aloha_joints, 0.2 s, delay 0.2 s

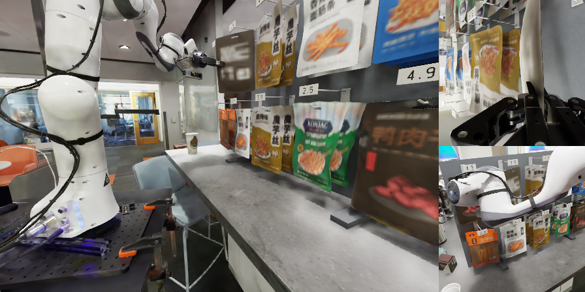R joints 28 10 41 -95 -75 77 108, 467 379 519, 75 -59 -30, 63 78 1, 7. Camera 316 -531 291, 13 97 -19, 99 -14 -3
[0.488, 0.168, 0.716, -1.662, -1.313, 1.339, 1.882, 0.08]

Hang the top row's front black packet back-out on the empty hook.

[0.502, 0.221, 0.709, -1.610, -1.336, 1.313, 1.867, 0.08]
